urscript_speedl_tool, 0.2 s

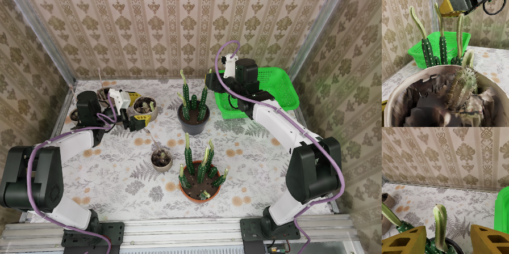R 94 569 584, -48 38 79, 87 29 39, 39. L -157 616 471, 92 10 38, 39 1 -92, 83. Camera 840, 1 84 54, 100 -2 0

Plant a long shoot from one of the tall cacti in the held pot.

speedl(in_tool([0.000, 0.000, 0.000, -0.01, 0.00, 0.01]), a=5) # right
rq_move(162) # right
speedl(in_tool([0.000, 0.000, 0.000, 0.00, 0.00, 0.00]), a=5) # left
rq_move(56) # left
